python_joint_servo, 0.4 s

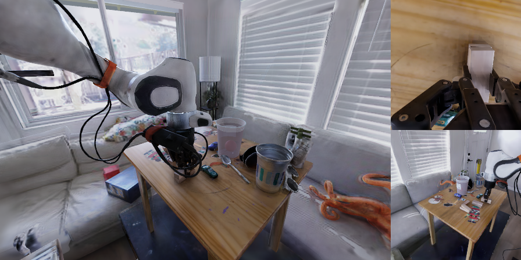R joints -4 -9 -1 -134 0 124 -9, 478 -38 22, -1 0 -100, -10 99 0, 25. Camera 201 -384 356, 64 66 -38, 71 -70 -2
arm.servo_j([-0.066, -0.157, -0.013, -2.335, -0.007, 2.170, -0.159])
arm.gripper.move(0.025)

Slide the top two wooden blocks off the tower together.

arm.servo_j([-0.068, -0.151, -0.017, -2.333, -0.007, 2.185, -0.167])
arm.gripper.move(0.000)
